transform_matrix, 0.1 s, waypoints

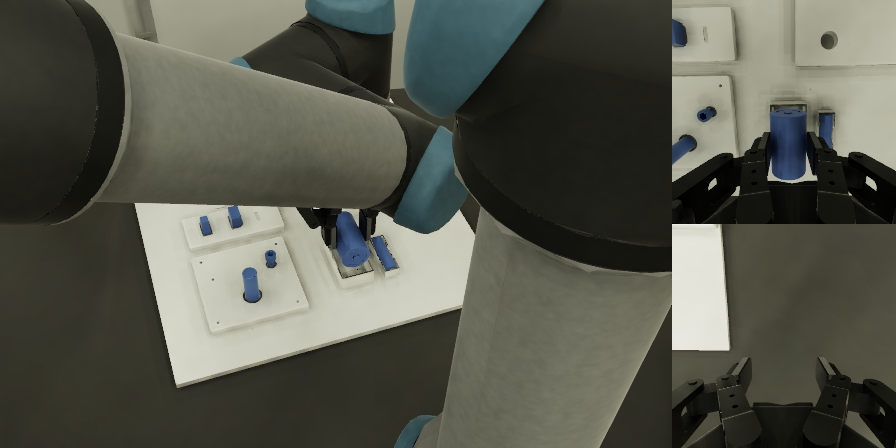R 420 -367 120, 0 0 -100, 16 -99 0, 58. L 462 -112 68, 0 0 -100, 14 -99 0, 31. Camera -126 4 716, 67 -12 -73, -17 -98 0
right matrix: 0.987 0.159 0.000 0.420 0.159 -0.987 0.000 -0.367 0.000 0.000 -1.000 0.120; gripper: 0.058
left matrix: 0.990 0.144 -0.002 0.462 0.144 -0.990 0.001 -0.112 -0.001 -0.002 -1.000 0.068; gripper: 0.031

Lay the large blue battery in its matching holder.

right matrix: 0.987 0.158 -0.001 0.420 0.158 -0.987 0.000 -0.367 -0.001 0.000 -1.000 0.119
left matrix: 0.990 0.142 -0.004 0.462 0.142 -0.990 0.002 -0.113 -0.004 -0.003 -1.000 0.063; gripper: 0.000
